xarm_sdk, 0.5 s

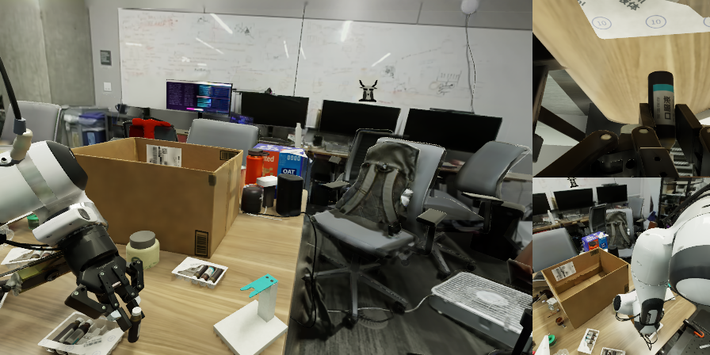R 352 -28 71, -22 -72 -66, 97 -21 -9, 17. Camera 27 -302 449, 95 17 -27, 20 -97 9
arm.set_servo_cartesian([351.6, -28.4, 71.0, -171.9, 48.1, 83.9])
arm.set_gripper_position(176)

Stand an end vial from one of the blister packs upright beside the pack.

arm.set_servo_cartesian([347.9, -28.7, 49.1, -180.4, 55.0, 68.3])
arm.set_gripper_position(4)
